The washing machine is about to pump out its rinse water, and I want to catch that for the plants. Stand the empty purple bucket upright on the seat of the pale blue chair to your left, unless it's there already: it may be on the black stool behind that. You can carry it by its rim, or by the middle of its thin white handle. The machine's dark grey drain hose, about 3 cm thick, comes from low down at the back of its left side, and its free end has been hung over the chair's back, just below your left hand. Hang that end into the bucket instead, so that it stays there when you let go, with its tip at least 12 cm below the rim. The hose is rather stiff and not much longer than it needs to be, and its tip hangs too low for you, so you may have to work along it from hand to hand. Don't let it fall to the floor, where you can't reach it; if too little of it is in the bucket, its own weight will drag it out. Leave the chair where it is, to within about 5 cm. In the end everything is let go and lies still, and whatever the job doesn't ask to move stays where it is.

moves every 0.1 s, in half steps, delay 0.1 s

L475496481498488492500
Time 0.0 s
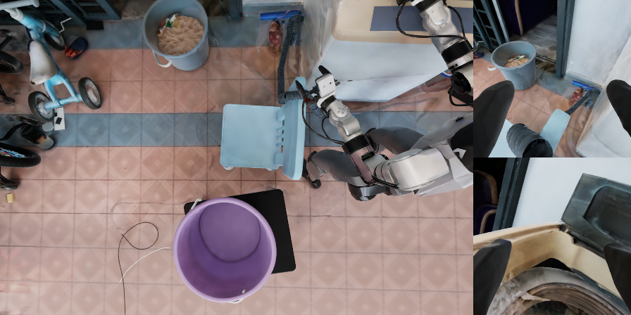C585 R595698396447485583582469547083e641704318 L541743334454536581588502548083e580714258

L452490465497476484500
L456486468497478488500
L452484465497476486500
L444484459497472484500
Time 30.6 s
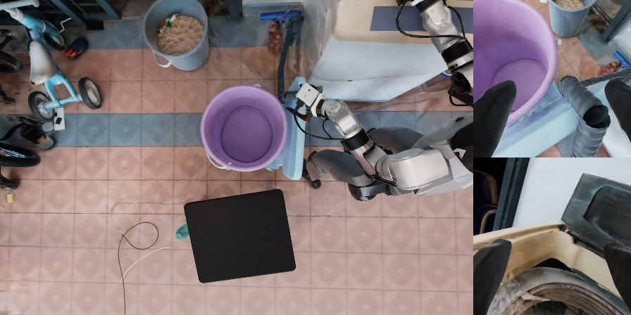C585 R595698396447485583582469547083e641704318 L531748316442571539555499584080e580714263

Re500500500 L508498508e496500494
L523496513502504500500
Re500500500 L523498513e504500498
L531498514
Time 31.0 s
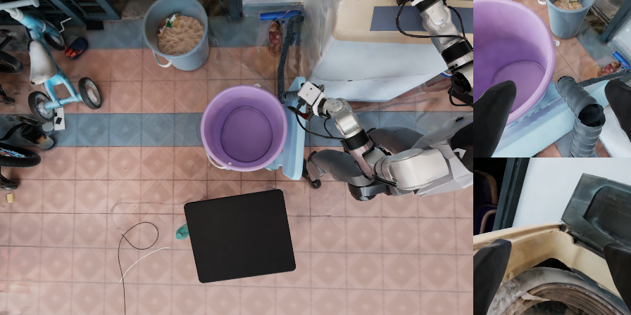C585 R595698396447485583582469547083e641704318 L532748317441570540556500583080e580714262

Re500500500 L521496515e504500500
Re500500500 L515496509e498500496
L519496513502504500500
Re500500500 L519498509e500500496
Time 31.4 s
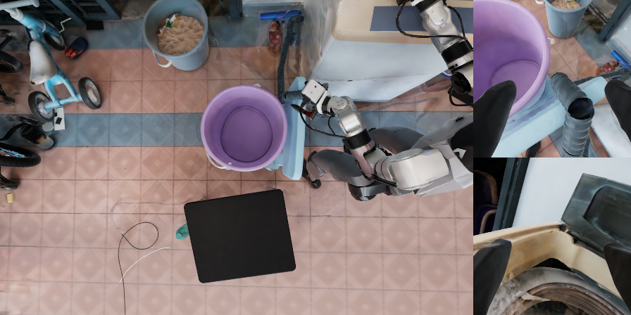C585 R595698396447485583582469547083e641704318 L535747319441570540556500583080e580714262

L523498511
L525498513
Re500500500 L517498511e504500500
L517498511502502500500
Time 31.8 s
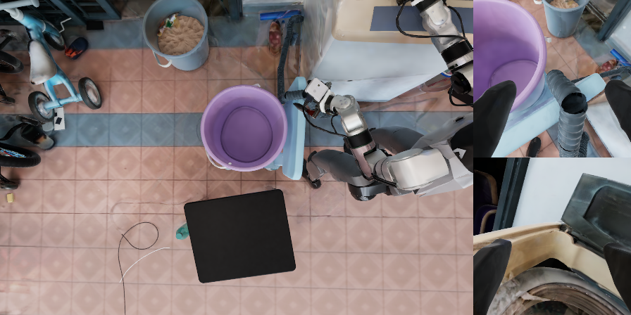C585 R595698396447485583582469547083e641704318 L537747320441570541557501582080e580714261

L521498511
Re500500500 L516500507e504500500
L518500507
L521500511502504498500
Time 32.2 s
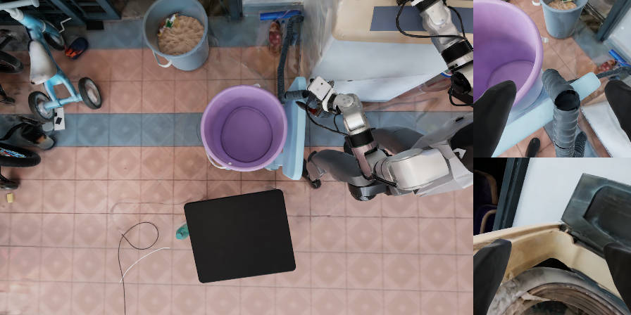C585 R595698396447485583582469547083e641704318 L539747321441569541558501582080e580714261

Re500500500 L516500507e502500500
L517500509
L512500507
L508500504
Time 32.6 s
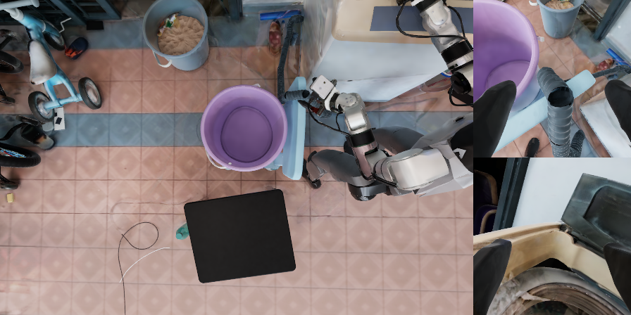C585 R595698396447485583582469547083e641704318 L541746321441569542559501581080e580714261

L508500504
L508500504
L508500504
L508500504
L506500504
L504500502
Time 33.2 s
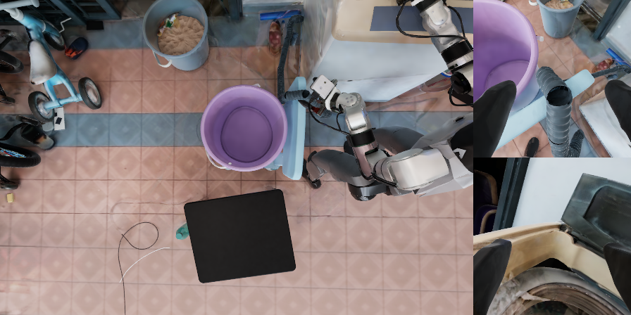C585 R595698396447485583582469547083e641704318 L541747322442569542559501581080e580714261

hold
hold
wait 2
Re500500500 L500500500500500500487e496500498
L504524498500498500487
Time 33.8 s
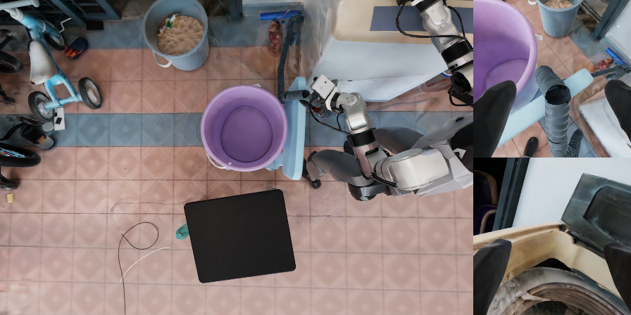C585 R595698396447485583582469547083e641704318 L542747322442569542559500581077e581714261

L510544497500496500492
Re500500500 L504540494e500500496
L504538494
L502526496
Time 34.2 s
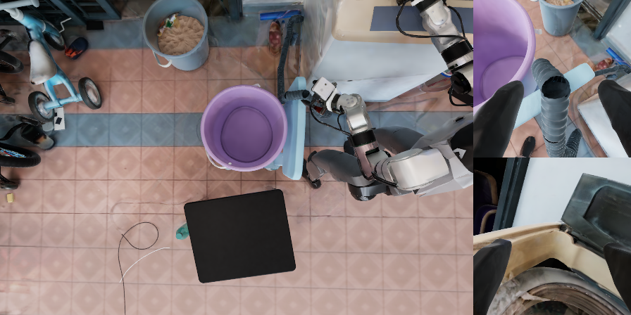C585 R595698396447485583582469547083e641704318 L543751322441569542557499582067e581714261

L502532494498498500485
L500532496498498502485
L498534496496498502492
L498528498
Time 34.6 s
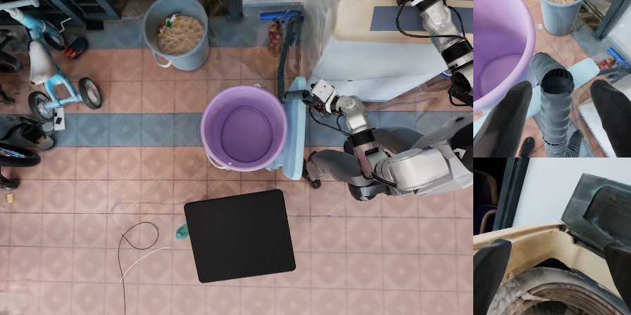C585 R595698396447485583582469547083e641704318 L543756321441569541556499583053e581714261

L498522500
L498520498
L498520498498502502493
L498520500498502500493
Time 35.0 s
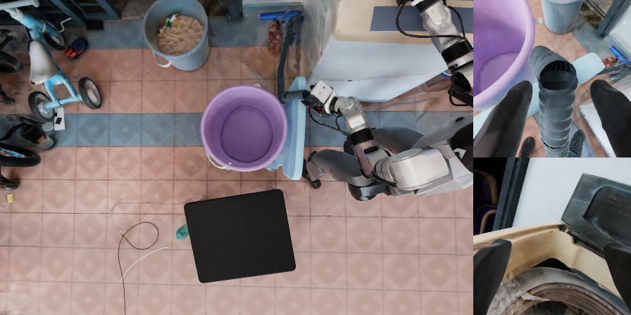C585 R595698396447485583582469547083e641704318 L543759321441569541556499583051e581714261

L498516500
L498512498498500502460
L498508498498500502460
L498504500498500500469
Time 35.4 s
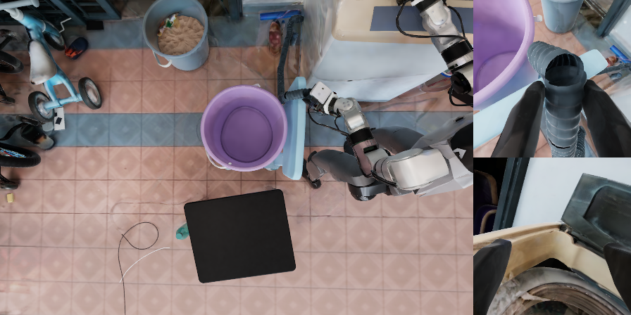C585 R595698396447485583582469547083e641704318 L543761321440569541556499583031e581714262

L500504498496502500471
L500504498496502500471
L500504500498502500471
hold
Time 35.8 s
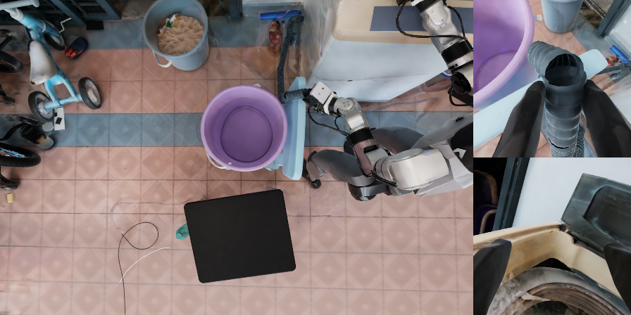C585 R595698396447485583582469547083e641704318 L543761321440569541556500583030e581714262

hold
hold
hold
L489462515492510508490
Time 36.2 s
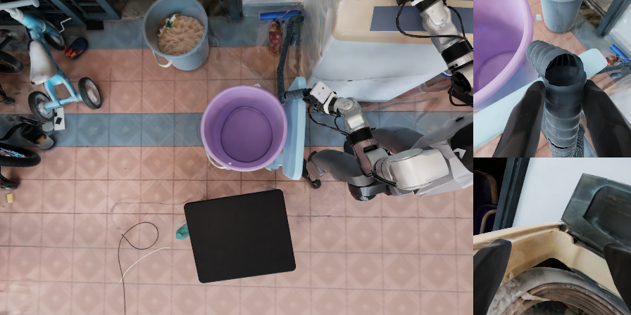C585 R595698396447485583582469547083e641704318 L543762322441569541557500582030e580714262

L478424529487522519490
L468392540485528527490
L466382546486530529490
L470396542484530529490
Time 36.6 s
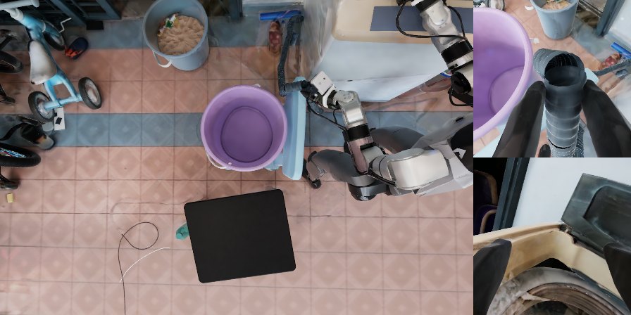C585 R595698396447485583582469547083e641704318 L539751326440567544567513573030e575713264

L466408534484530529490
L465426526484528529490
L459432524484526531490
L463442524484526529490
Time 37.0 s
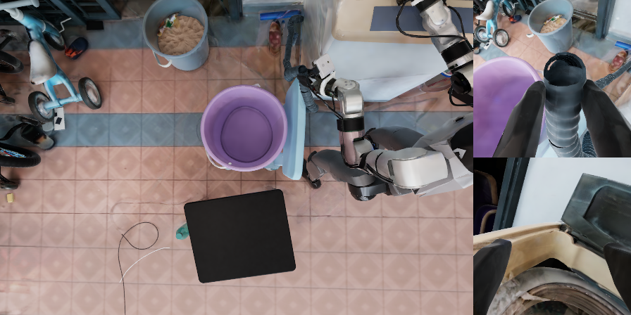C585 R595698396447485583582469547083e641704318 L534737332438562548576532556030e566710269

L459446522484526531490
L461450522484528531490
L455450521484526533490
L453450519484526533490
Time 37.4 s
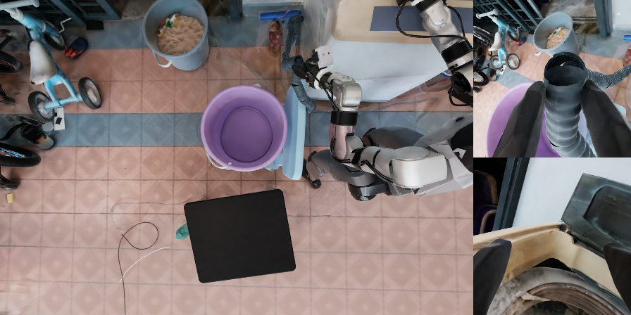C585 R595698396447485583582469547083e641704318 L529729337438558553578550536030e557704272

L453450519484524533490
L451450519484524533490
L455450521486524533490
L451452517488524535490
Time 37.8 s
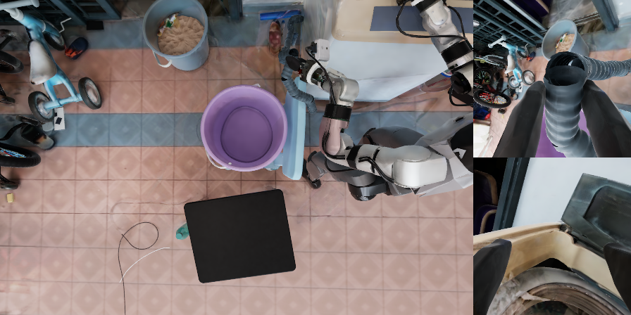C585 R595698396447485583582469547083e641704318 L523723340439555557574566514030e549696273

L455454517488524535490
L455456515488524537490
L457458514490522539490
L457458514490522539490
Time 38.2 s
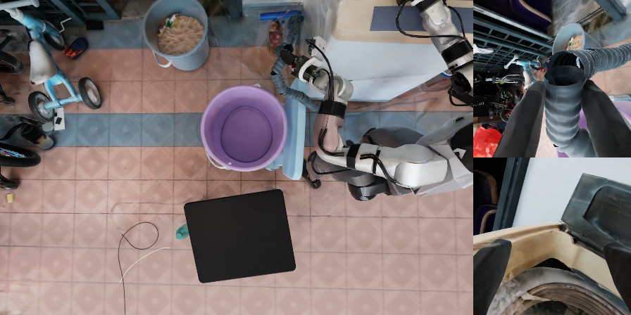C585 R595698396447485583582469547083e641704318 L517720342440551562561579494030e543688273

L457456512490522539490
L455454513490524539490
L453452511492522540490
L455452513492524540490
